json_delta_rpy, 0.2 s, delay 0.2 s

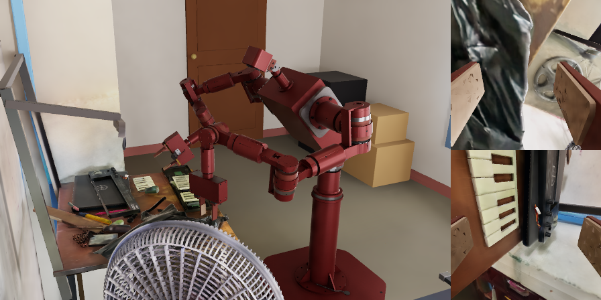R 695 -334 101, 85 -7 -52, 51 -5 86, 74. L 687 251 116, -1 0 -100, -41 91 1, 48. Base. Head 0 63. Camera 1199 1590 876, -37 -86 -34, -92 40 0

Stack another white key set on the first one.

{"right": {"position": {"x": -8.6, "y": 7.6, "z": 3.8}, "rotation": {"roll": -0.3, "pitch": -1.1, "yaw": -0.2}}}
